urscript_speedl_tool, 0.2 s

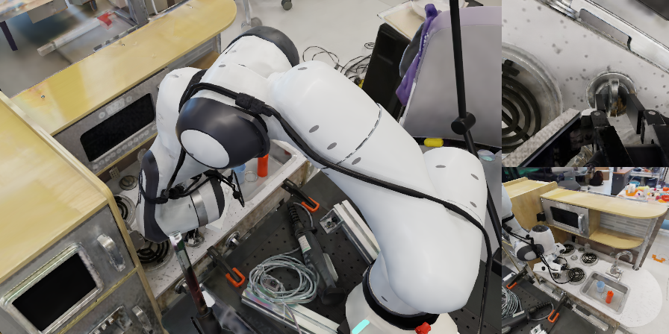R -152 1050 620, 0 100 0, -24 0 -97, 28. Camera 1077, 0 78 63, 100 0 0

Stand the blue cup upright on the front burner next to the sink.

speedl(in_tool([0.010, -0.058, -0.068, 0.00, -0.05, 0.21]), a=5)
rq_move(76)
